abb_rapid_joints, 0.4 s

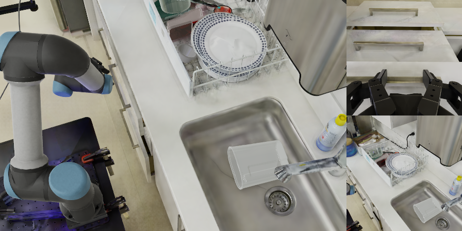R joints -116 -50 118 -173 -119 240, 240 525 -113, 54 0 -84, 0 100 0, 60. Camera 132 -587 1419, 17 47 -86, 94 -34 0
MoveAbsJ [-116.0,-50.4,117.6,-172.9,-118.9,239.8], vmax, fine, tool0;
g_MoveTo 59.6;

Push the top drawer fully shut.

MoveAbsJ [-117.5,-50.0,116.8,-173.6,-118.5,238.1], vmax, fine, tool0;
g_MoveTo 59.7;
